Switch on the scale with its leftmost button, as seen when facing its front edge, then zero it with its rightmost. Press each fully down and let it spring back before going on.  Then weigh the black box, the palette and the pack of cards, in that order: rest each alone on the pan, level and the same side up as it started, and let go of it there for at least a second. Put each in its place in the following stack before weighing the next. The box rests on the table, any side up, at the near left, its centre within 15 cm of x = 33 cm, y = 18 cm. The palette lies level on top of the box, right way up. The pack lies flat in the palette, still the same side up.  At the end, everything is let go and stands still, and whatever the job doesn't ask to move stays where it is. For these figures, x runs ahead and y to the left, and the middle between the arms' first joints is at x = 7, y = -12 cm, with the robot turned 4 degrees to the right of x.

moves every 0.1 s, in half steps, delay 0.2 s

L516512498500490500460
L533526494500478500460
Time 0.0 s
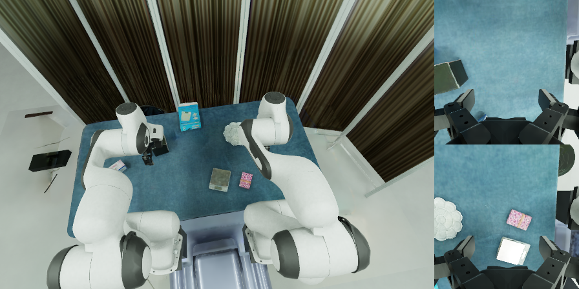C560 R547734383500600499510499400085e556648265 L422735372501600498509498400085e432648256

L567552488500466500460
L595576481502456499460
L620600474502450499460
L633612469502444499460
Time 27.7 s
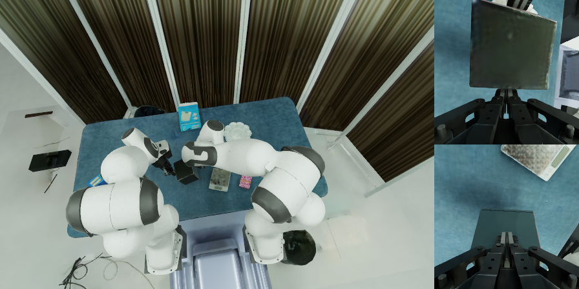C560 R465768375467594492532503405002e542641305 L438774366543589484533468411001e436640289

R328552483494498505499 L391510507
R330558484492498506499 L392520512
R331562483492498506499 L393530513
R359576486493498508499 L416548516
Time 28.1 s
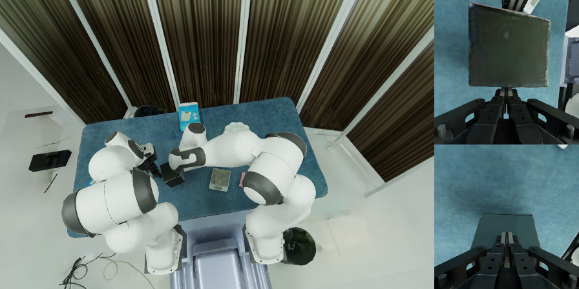C560 R448772374469595491532502405002e536644318 L421776364543589485533470411001e432640293

R386588491493500508499 L438562518
R421584494495500507499 L465560520
R443574496495500507499 L482552519
R458550498497500505499 L488530517
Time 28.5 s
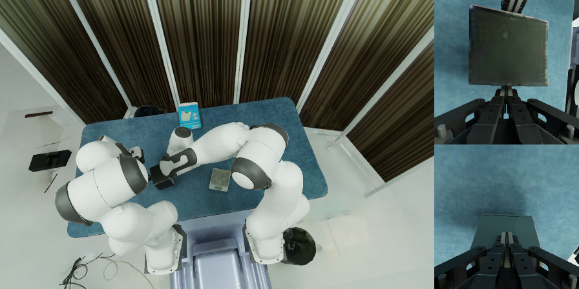C560 R435780373468594490533501406002e528649329 L407783363544589486534469411001e425641301

R464528500498500507499 L487512516
R475514504499498506499 L477500513
R486510508499498506499 L468494508504504502499
R499510511499498506499 L457494501504504502499
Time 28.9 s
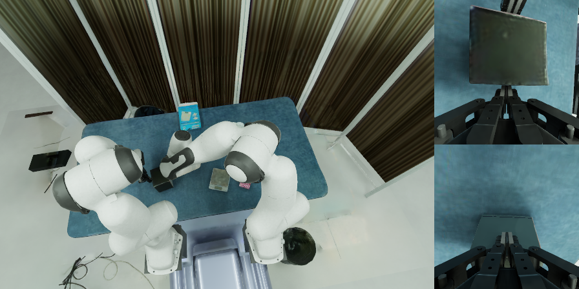C560 R434787373468594489532499405002e525652334 L406789363545588484533467411001e420642308

R512510516499498506499 L449496494
R511510514499498506499 L455496492
R506508508499498506499 L465496494500506503499
R498506501499498506499 L476498499500506503499
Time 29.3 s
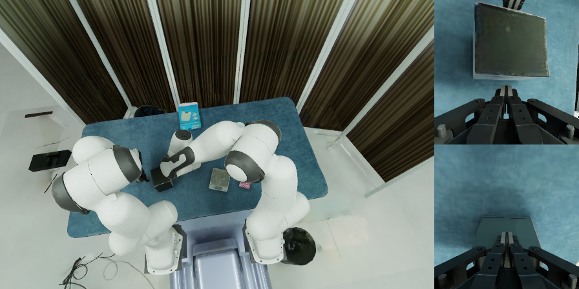C560 R435787374468594489532500405002e525652335 L402788363545588486533469411001e419642308

R492506496499498506499 L483498501500508503499
R491504495499498506499 L484498500498508501499
R492506496499498506499 L484498500498508501499
R493506501 L487498503
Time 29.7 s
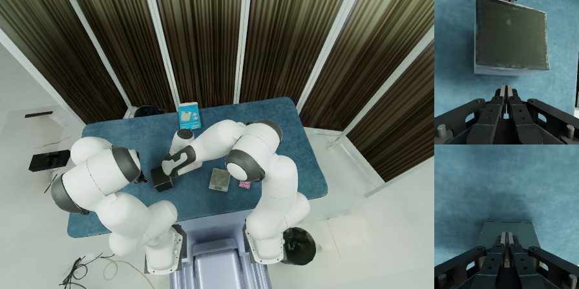C560 R436787375468594489532500405002e526652335 L401788363544589486534469411001e419642308

R495506504 L491498502
R495508504 L496500501
R494508502
R494508499
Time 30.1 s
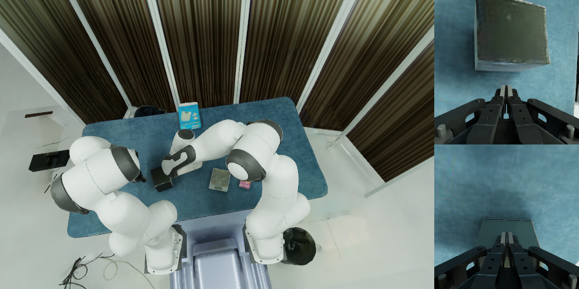C560 R436787375467594489533500406002e526652335 L399788363543589484531469410001e418642308

R494504499
R496502501
R497498502
R495496504
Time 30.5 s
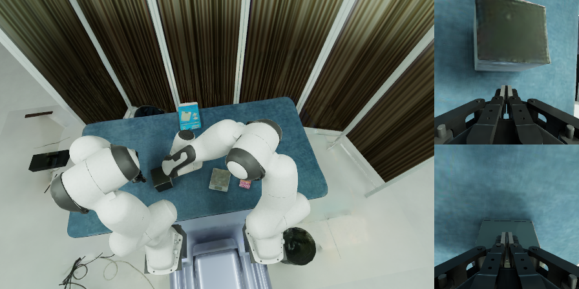C560 R436788374466593489533500405002e526653336 L399788363543589484531469410001e418643309

R495496504
R497498502
hold
hold
hold
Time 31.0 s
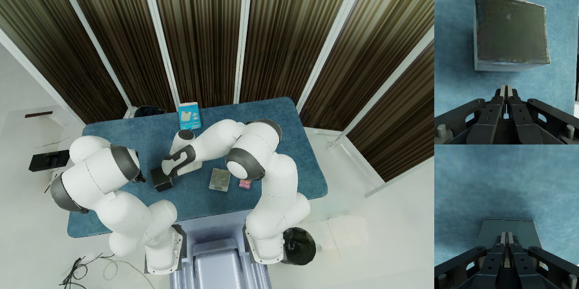C560 R435788375466593489533501405002e526653336 L399788363543589484531469410001e418643309

R503486500500500500540 L496484498
R507472502500500500540 L493470498
R512440503500500500540 L486438496
R522412503499498498540 L483410495
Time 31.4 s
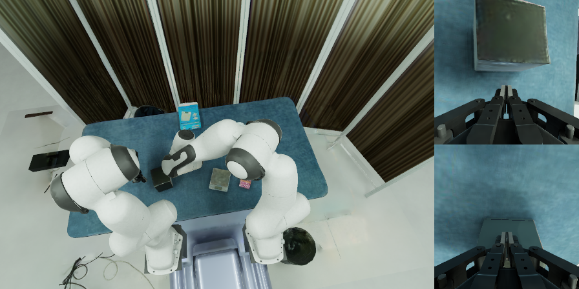C560 R435788375466593489532501405008e526653336 L399788363544588484531468410001e418642308

R549396520499498498533 L466386502
R574394536500498497521 L451374508504496505499
R611426563502498493510 L421390522509496521499
R639462579504496489500 L395414532514496534499
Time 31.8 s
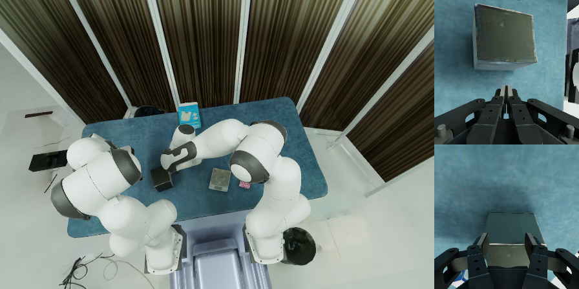C560 R436779378464593488533500405054e530650333 L396778363545588482529467410001e421641304

R656494588504496486500 L394444533520496551499
R663512590505494483500 L400464535523496561499
R663518590505492481500 L425478528524496563499
R659518588505490478500 L449486520523496558499
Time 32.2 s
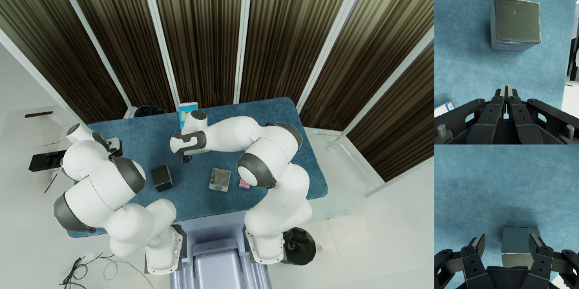C560 R452773392466593489534501406059e536646328 L380765367529595488534479408001e426640296

R655520589507488477500 L479490506517496540499
R647524593507488477500 L496492495511498524499
R641532595505486478500 L504494492507498512499
R637540599505486478500 L502494493506496508499
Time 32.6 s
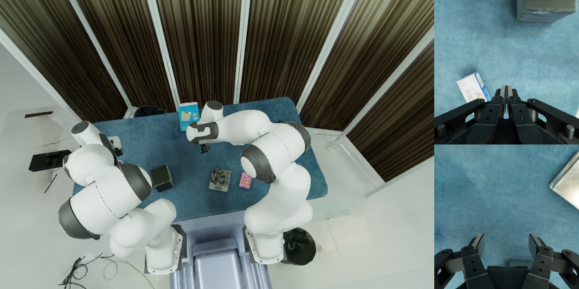C560 R475776407474596492538502407059e540647332 L371763371504600497537495407001e430640293

R636548601505488478500 L502496496506496508499
R637552603505488478500 L500496497505496506499
R633552601504488479500 L503496495504498505499
R631550601504488479500 L505496496
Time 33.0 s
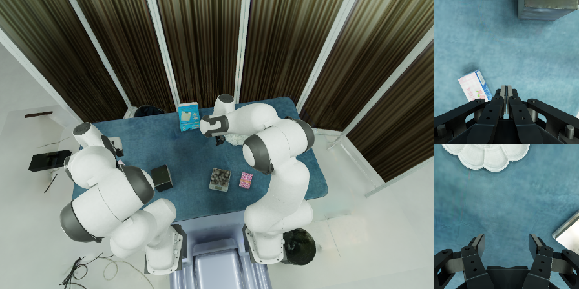C560 R495781421484599495543502410059e544649339 L371763371502600498538498407001e432640291

R616544592505490481500 L503496498
R601538583505490481500
R579528565506490482500
R561518551508492484500
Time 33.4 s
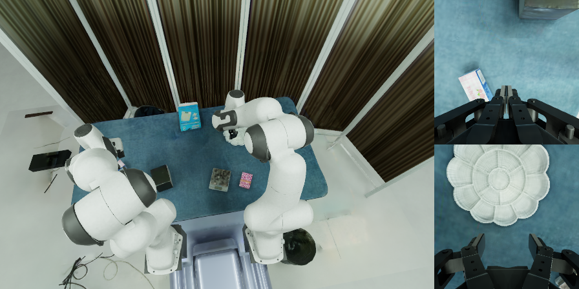C560 R514789435492600497547501412059e546655348 L371763370500600500539500408001e433640289

R539508533506494488500 L500502503
R523500520505496491500 L500504503
R514494512504496492500 L500504503
R512492509504498492500 L500504503
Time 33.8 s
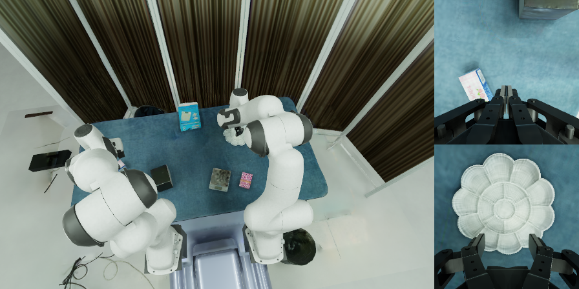C560 R522793442496600498550500413059e547658353 L371762370500600500539500408001e434640289

R512492509504498492500 L500504503
R512494506502498493500 L500504503
R511494504503500495500 L500504503
R507496502 L500504503
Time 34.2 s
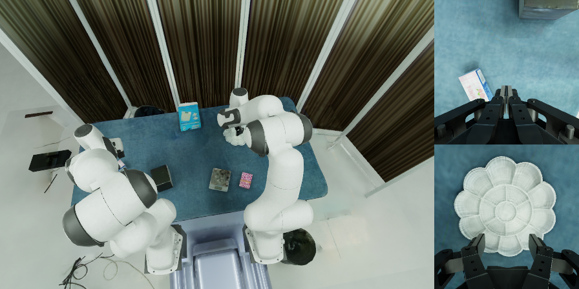C560 R522793443498600499552500414059e547659353 L371762370500600500539500408001e434640289

R503496500 L500504503
R500496497 L500504503
R499496498 L500502503
R500496497
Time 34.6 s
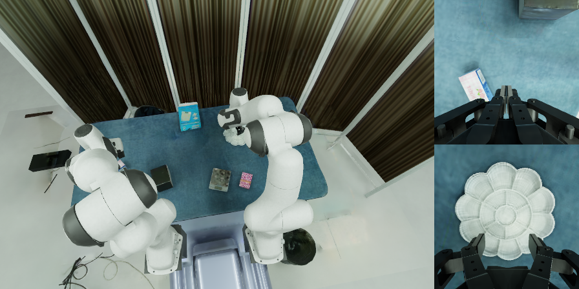C560 R524793443499600500552500415059e547659353 L371762370500600500539500408001e434640289

R502496496 L498500504
R502496496 L498498504
R502496496 L498498504
R502496496 L498498504
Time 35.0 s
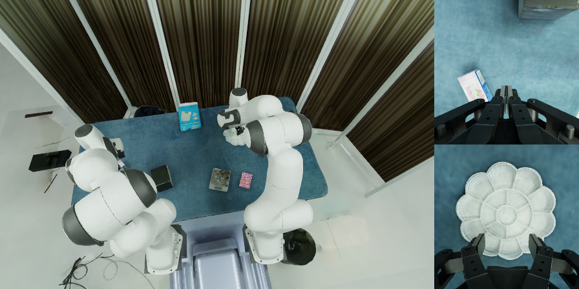C560 R523793444500600500551500414059e547659353 L371763370500600500538500408001e433640289

R502498496
R502498496
R501500494
R501500494
hold
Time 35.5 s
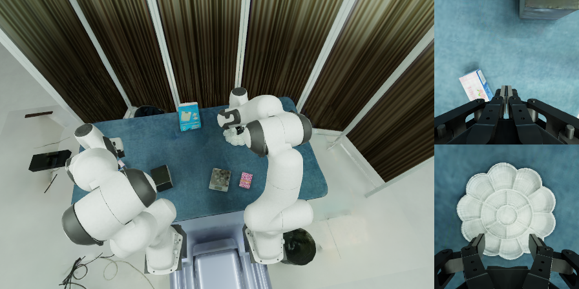C560 R523792444500600500551501414059e547658353 L371763371500600500538500408001e433640289

hold
hold
hold
hold
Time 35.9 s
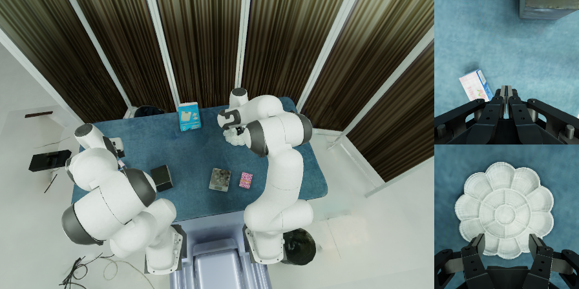C560 R524792443500600500551500414059e547658353 L371763371500600500538500408001e433640289

R510520510
R518538516
R521540517
R518552519
R515558519
R510558520
R507554522
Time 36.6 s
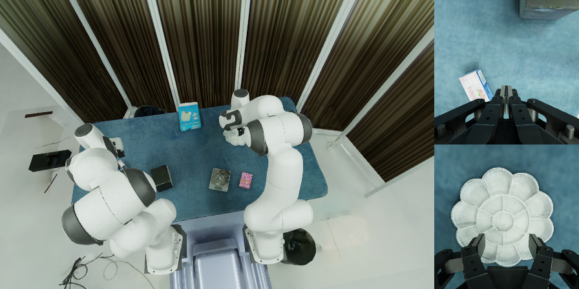C560 R526795443500600501550501413059e547659354 L371763371500600500538500408001e433640289

R506548523
R504540525
R503538526
R501536524
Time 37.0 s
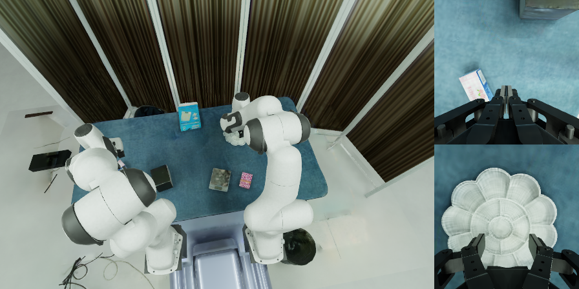C560 R528801443500600501550500413059e547662357 L371763371500600500538500408001e433640289

R502536522
R502536522
R500530520
R500526520
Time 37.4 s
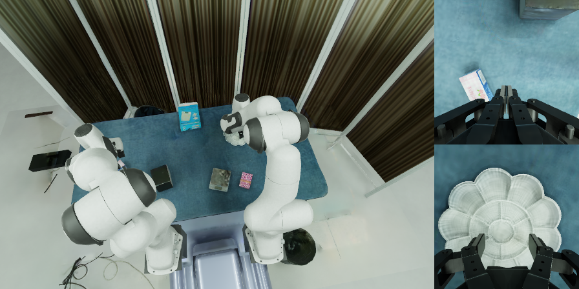C560 R528803444500600501550500413059e547663359 L371763371500600500538500408001e433640289

R499520521
R500518520
R500518520
R500518520
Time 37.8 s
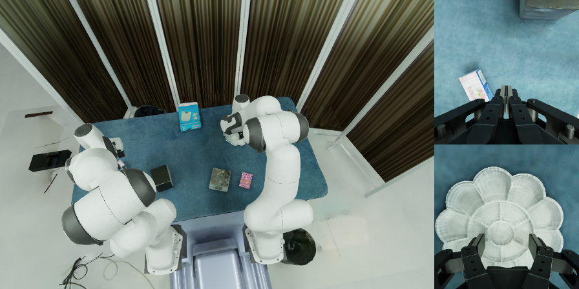C560 R528805444500600500550500413059e547664360 L371763371500600500538500408001e433640289

R501518517
R501514514
R501510507
hold
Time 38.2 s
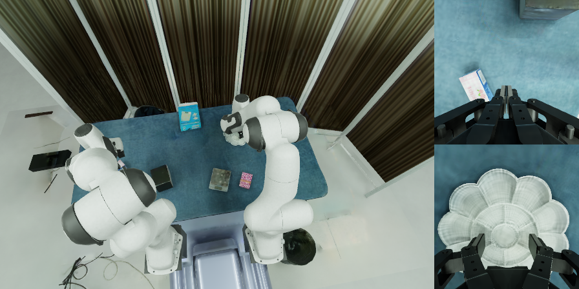C560 R528806446500600501551501414059e547666361 L371763371500600500538500408001e433640289

R499496498
R498492497
R499492496
R498494494
